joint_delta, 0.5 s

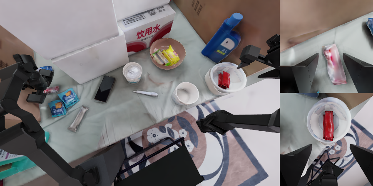R joints -53 83 83 -86 0 0, 154 -506 205, 5 -6 -100, -79 -62 -1, 85. L joints 8 144 123 -56 -24 -55, 519 453 26, 15 43 -89, 92 -40 -4, 53. Camera 117 20 594, 30 -12 -95, -37 -93 0

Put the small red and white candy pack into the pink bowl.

R500500500500500500501 L503509483527501503495
